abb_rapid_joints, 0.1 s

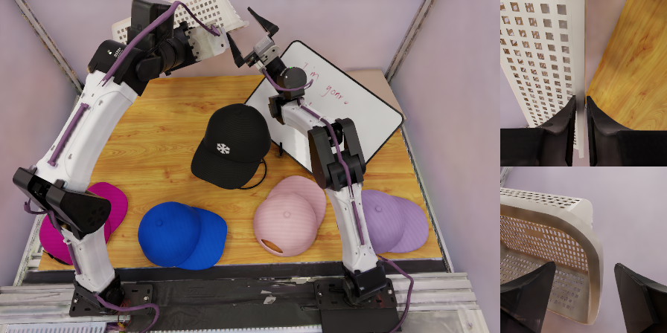R joints 19 141 111 78 -26 -15, 593 -33 365, 43 62 66, 37 -79 49, 71. L joints -27 114 132 -49 -11 58, 504 114 364, 83 -22 -51, -56 -30 -78, 9. Camera -84 -48 847, 49 0 -87, -3 -100 -1
T_ROB_R: MoveAbsJ [18.8,141.4,110.6,78.1,-26.0,-15.0], vmax, fine, tool0;
T_ROB_R: g_MoveTo 70.7;
T_ROB_L: MoveAbsJ [-27.5,113.8,131.7,-49.0,-11.2,58.0], vmax, fine, tool0;
T_ROB_L: g_MoveTo 9.1;

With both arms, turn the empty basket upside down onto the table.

T_ROB_R: MoveAbsJ [16.5,127.5,88.9,75.7,-25.2,-14.8], vmax, fine, tool0;
T_ROB_R: g_MoveTo 84.8;
T_ROB_L: MoveAbsJ [-26.7,110.3,127.0,-45.5,-10.3,59.0], vmax, fine, tool0;
T_ROB_L: g_MoveTo 0.0;
